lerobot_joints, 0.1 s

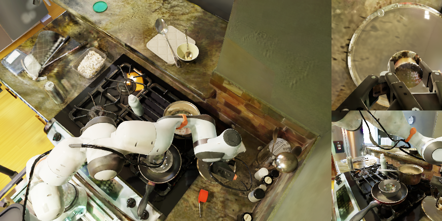R joints -26 40 -16 -85 13 124 -60, 564 -442 49, 0 0 -100, -25 97 0, 40. Camera 153 -486 1297, 34 30 -89, 64 -77 -1
{"j1.pos": -25.8, "j2.pos": 39.8, "j3.pos": -15.7, "j4.pos": -84.6, "j5.pos": 12.9, "j6.pos": 123.9, "j7.pos": -59.8, "grip.pos": 46}

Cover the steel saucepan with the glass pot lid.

{"j1.pos": -25.8, "j2.pos": 40.2, "j3.pos": -15.8, "j4.pos": -83.9, "j5.pos": 13.0, "j6.pos": 123.6, "j7.pos": -59.9, "grip.pos": 0}
